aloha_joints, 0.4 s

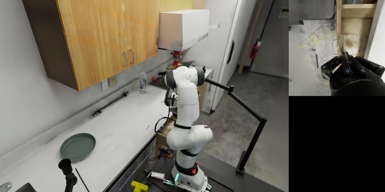R joints -39 21 -20 -135 14 154 18, 244 -450 191, -1 -1 -100, 100 2 -1, 9. Camera -177 670 1145, 50 -70 -51, -81 -58 0
[-0.685, 0.368, -0.357, -2.349, 0.250, 2.688, 0.310, 0.10]

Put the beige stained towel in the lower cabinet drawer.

[-0.715, 0.516, -0.288, -2.235, 0.324, 2.717, 0.302, 0.00]
